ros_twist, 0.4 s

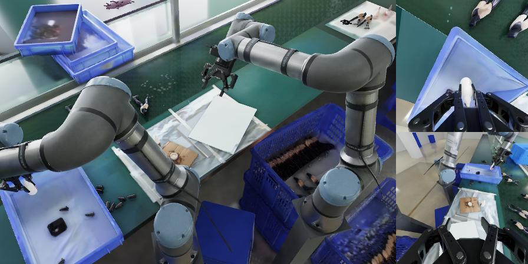R 495 23 267, -47 53 -71, 74 67 0, 80. L 320 770 111, -14 -22 -97, 84 -55 0, 28. Camera -396 299 1096, 64 -16 -76, -24 -97 0

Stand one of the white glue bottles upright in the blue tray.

right_twist: {linear: {x: 0.000, y: 0.000, z: 0.000}, angular: {x: 0.00, y: 0.00, z: 0.00}}
right_gripper: {position: 0.080}
left_twist: {linear: {x: 0.001, y: 0.001, z: -0.055}, angular: {x: 0.00, y: 0.00, z: 0.00}}
left_gripper: {position: 0.000}
